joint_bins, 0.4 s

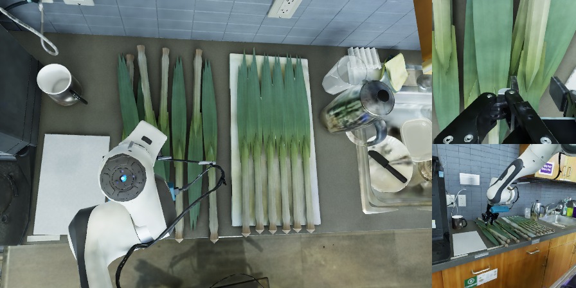R joints 49 23 -29 -118 14 151 9, 620 220 202, 27 3 -96, -4 100 2, 41. Camera 489 141 998, 15 -16 -97, -16 -98 14

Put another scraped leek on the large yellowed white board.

130 128 127 127 126 129 130 122
